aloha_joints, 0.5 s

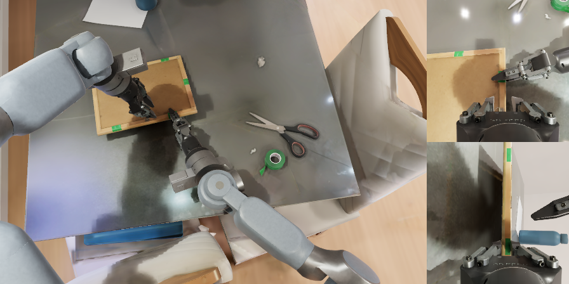R joints -21 82 -38 84 -52 -25 -20, 581 240 53, 74 59 -32, 28 16 95, 16. L joints 109 51 -50 -82 -79 21 46, 551 278 111, 13 -28 -95, -90 -44 1, 31. Camera 105 21 1110, 36 8 -93, 21 -98 0
[1.909, 0.883, -0.879, -1.431, -1.380, 0.366, 0.804, 0.30, -0.374, 1.439, -0.661, 1.468, -0.902, -0.445, -0.344, 0.16]

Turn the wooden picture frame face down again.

[1.932, 0.726, -0.955, -1.505, -1.356, 0.382, 0.791, 0.31, -0.374, 1.439, -0.661, 1.467, -0.902, -0.445, -0.344, 0.00]
